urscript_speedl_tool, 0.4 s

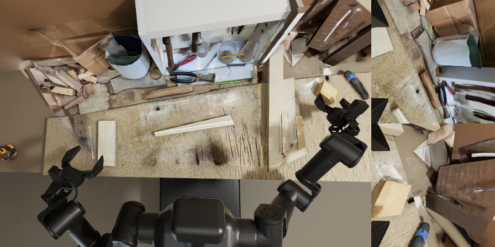R 603 1094 247, 7 62 78, 97 13 -19, 108. L -477 970 -5, 29 58 76, 93 1 -36, 108. Camera 1201, -7 99 11, 100 7 0

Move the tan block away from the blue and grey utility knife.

speedl(in_tool([0.013, 0.061, 0.096, -0.41, -0.20, 0.01]), a=5) # right
rq_move(0) # right
speedl(in_tool([0.000, 0.000, 0.000, 0.00, 0.00, 0.00]), a=5) # left
rq_move(0) # left
